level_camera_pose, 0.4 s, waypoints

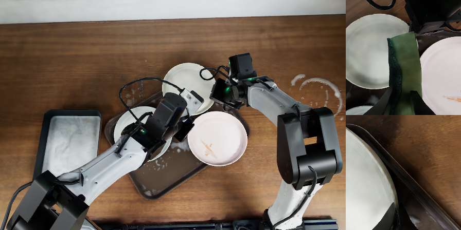R 143 871 395, -34 89 30, 88 41 -24, 3. L 37 777 301, 42 70 57, 76 8 -65, 17. Camera 894, 0 93 35, 100 0 0
R536718349466589530588541476003 L509694325542570557576508435017

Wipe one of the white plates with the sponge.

R536718349467590530588541476000 L517690318552570549572496431000
